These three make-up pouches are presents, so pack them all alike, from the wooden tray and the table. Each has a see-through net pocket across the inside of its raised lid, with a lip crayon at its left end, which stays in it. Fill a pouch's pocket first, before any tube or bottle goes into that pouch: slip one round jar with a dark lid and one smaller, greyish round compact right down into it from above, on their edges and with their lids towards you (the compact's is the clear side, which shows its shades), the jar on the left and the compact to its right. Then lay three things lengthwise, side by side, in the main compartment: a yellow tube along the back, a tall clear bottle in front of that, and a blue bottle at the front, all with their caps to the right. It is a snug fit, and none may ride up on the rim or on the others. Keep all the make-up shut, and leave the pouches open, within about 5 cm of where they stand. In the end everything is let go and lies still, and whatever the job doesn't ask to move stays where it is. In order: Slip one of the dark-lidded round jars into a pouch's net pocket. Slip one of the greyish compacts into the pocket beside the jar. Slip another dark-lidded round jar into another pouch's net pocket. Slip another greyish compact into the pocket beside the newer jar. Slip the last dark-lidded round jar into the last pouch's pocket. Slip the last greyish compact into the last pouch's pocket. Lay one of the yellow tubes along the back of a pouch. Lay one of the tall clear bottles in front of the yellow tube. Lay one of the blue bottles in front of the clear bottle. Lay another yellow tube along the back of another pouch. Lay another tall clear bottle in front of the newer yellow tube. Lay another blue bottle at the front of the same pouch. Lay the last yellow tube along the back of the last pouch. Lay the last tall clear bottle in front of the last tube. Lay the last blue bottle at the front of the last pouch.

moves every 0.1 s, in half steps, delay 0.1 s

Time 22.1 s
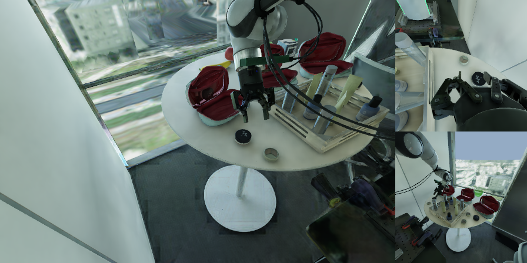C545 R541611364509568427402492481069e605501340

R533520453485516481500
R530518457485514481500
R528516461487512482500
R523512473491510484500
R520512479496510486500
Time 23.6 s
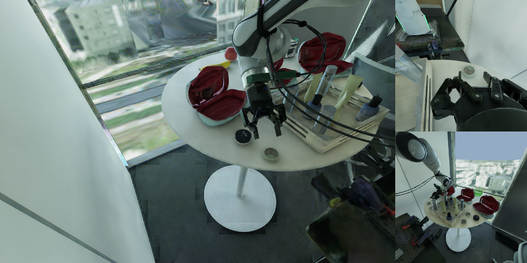C545 R547617353509556417401496486069e606504342

R510508501506508490500
R510506501504506491500
R509502499503504494500
R507498500
R505496501
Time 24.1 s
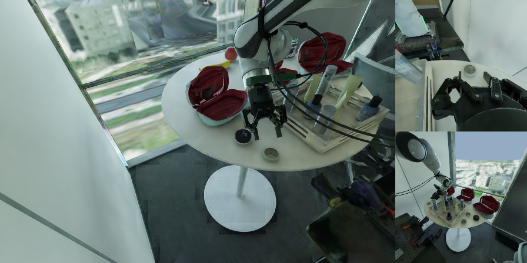C545 R548619353508556418400500490069e607504342

R504494500
R503496501
hold
hold
R503504501
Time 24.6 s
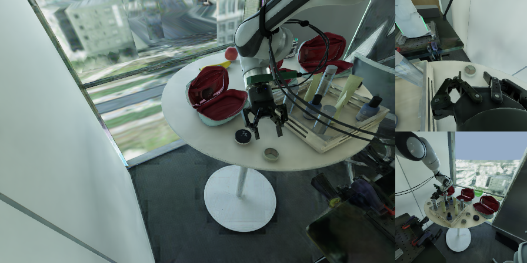C545 R548618353508557418400500490069e607503342

R503504501
R503504501
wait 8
R497506495
R498510489
R500518477
R502524467
R503526461
